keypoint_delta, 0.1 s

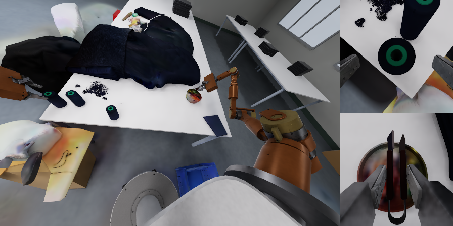R 442 565 637, -50 86 2, 1 -1 100, 21. L -568 564 353, 39 86 33, 64 0 -77, 84. Base. Head -29 64. Camera 703, 23 84 49, 96 -27 0

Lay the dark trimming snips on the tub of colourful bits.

R501522496501500511500500489 L504511503 B500500500
